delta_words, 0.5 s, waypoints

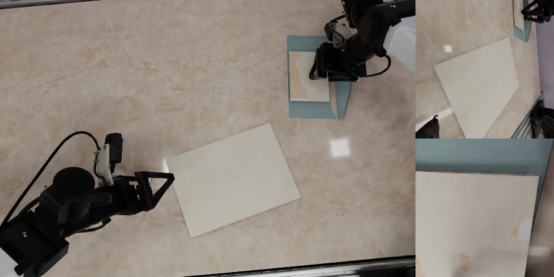R 259 732 342, -24 97 2, 97 24 -3, 46. L -116 645 80, 71 57 42, 64 -77 -4, 93. Camera 752, -2 97 25, 100 2 0

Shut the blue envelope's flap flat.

R right 8 up 35 tipaway 0 close 1 L right 0 tipaway 0 open 1
